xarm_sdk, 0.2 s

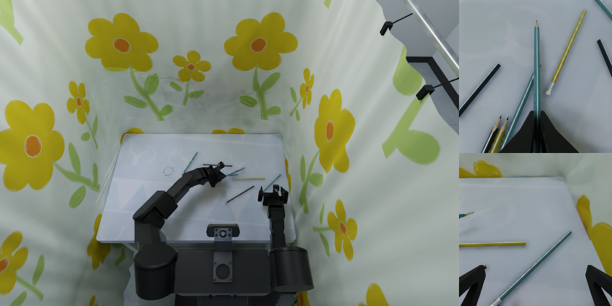R 439 -238 73, 93 -1 -37, -1 -100 -1, 99. L 523 12 46, 33 -68 -65, -89 -45 2, 6. Camera -105 -10 1269, 54 -1 -84, 0 -100 1
right.set_servo_cartesian([439.3, -238.2, 73.5, -178.8, -68.4, -1.9])
right.set_gripper_position(841)
left.set_servo_cartesian([523.0, 11.7, 46.3, 178.7, -49.2, -62.4])
left.set_gripper_position(52)

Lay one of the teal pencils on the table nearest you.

right.set_servo_cartesian([440.3, -238.2, 75.7, -178.8, -68.4, -1.9])
right.set_gripper_position(840)
left.set_servo_cartesian([506.8, 27.0, 54.1, 179.3, -50.4, -68.2])
left.set_gripper_position(0)
